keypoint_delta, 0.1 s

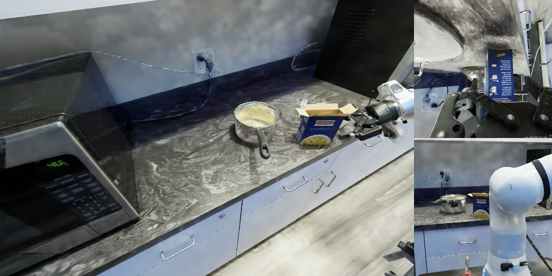R 415 410 465, -89 45 5, -6 0 -100, 87. Camera 469, -6 66 75, 100 8 0

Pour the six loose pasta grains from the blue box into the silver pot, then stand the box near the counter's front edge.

R557458499499501501501500492
